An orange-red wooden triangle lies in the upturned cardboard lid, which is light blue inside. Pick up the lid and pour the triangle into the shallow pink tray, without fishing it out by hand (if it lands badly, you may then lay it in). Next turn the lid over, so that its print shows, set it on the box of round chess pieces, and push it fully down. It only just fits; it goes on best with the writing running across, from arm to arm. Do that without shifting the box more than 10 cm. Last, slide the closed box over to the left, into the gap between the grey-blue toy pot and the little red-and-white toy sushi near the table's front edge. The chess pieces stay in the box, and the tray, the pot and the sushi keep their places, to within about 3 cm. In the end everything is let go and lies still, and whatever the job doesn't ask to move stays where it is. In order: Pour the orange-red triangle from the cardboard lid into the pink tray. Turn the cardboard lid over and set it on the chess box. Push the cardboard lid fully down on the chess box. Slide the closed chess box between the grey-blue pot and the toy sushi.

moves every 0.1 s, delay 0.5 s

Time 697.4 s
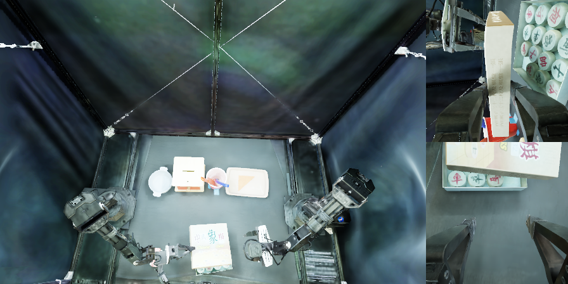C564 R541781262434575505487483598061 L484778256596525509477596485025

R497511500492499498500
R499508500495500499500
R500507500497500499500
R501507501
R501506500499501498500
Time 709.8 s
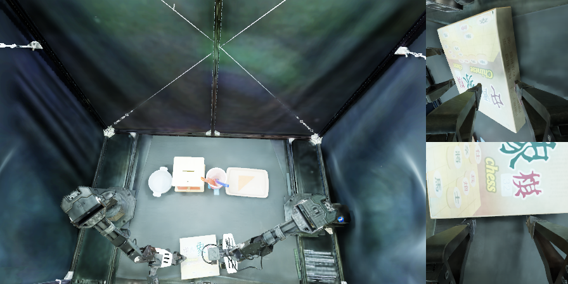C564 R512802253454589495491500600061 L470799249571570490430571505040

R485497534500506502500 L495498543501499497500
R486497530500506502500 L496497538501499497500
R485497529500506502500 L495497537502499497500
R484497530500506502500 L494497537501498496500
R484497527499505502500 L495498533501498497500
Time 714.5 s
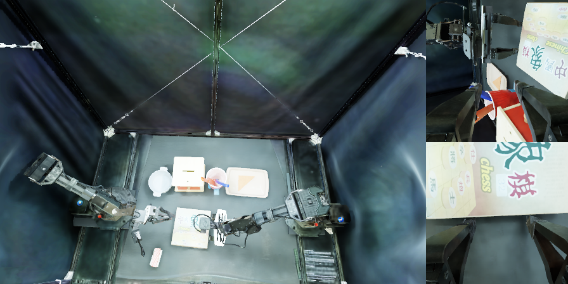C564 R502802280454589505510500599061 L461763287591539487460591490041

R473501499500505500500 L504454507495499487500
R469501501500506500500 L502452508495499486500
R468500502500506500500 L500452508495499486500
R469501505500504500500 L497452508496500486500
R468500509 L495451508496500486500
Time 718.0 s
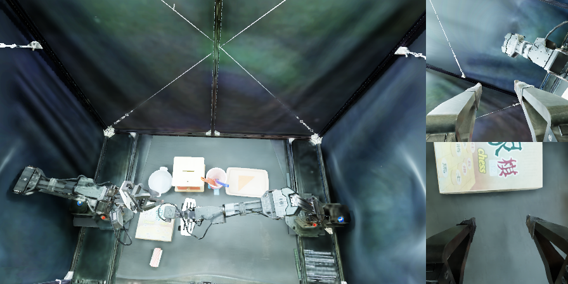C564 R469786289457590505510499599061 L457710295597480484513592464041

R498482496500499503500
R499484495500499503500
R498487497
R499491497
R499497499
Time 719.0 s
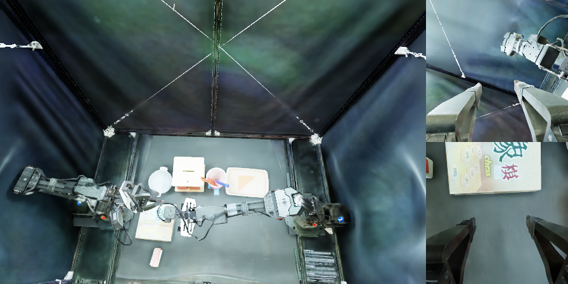C564 R469781288454589504509500600061 L457710295597480484513592464041

hold
hold
hold
hold
hold
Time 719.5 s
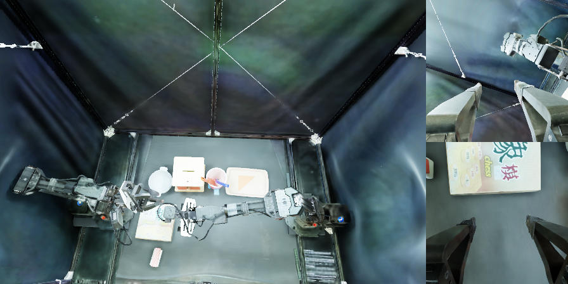C564 R469781288454589504509500600061 L457710295597480484513592464041

hold
hold
hold
hold
hold
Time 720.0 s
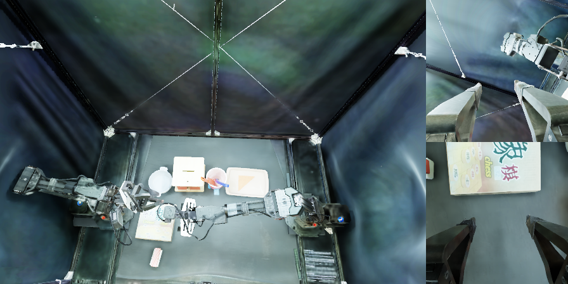C564 R468780288454589504509500600061 L457710295597480484513592464041

done
